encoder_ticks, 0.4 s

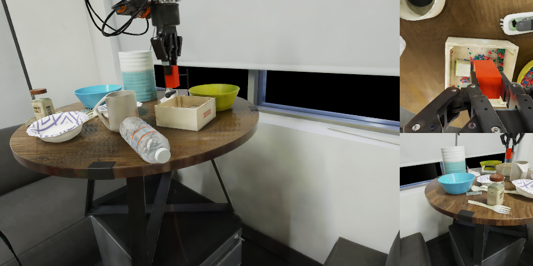R joints -18 12 10 -94 -4 104 68, 608 -108 153, 1 0 -100, 97 26 1, 29. Camera 93 -595 238, 74 56 -37, 59 -81 -5
1838,2186,2160,978,2004,3236,2821,29

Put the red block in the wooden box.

1843,2238,2159,1018,1999,3240,2856,0
